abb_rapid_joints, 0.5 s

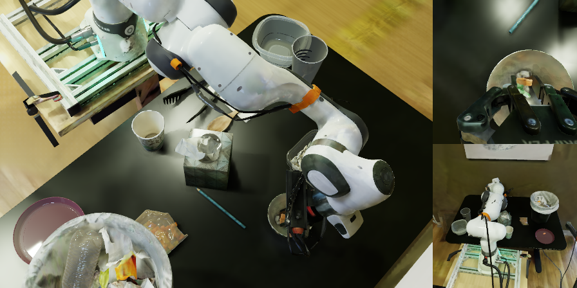R joints -3 80 24 -40 -39 93 -31, 692 10 37, -33 -30 -90, -73 68 4, 32. Camera 863 -366 1168, -35 30 -89, 64 77 0
MoveAbsJ [-3.1,80.0,24.0,-39.6,-39.1,92.5,-31.1], vmax, fine, tool0;
g_MoveTo 32.2;

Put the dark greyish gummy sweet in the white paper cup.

MoveAbsJ [-4.9,76.3,23.8,-48.1,-39.9,95.6,-28.1], vmax, fine, tool0;
g_MoveTo 32.3;
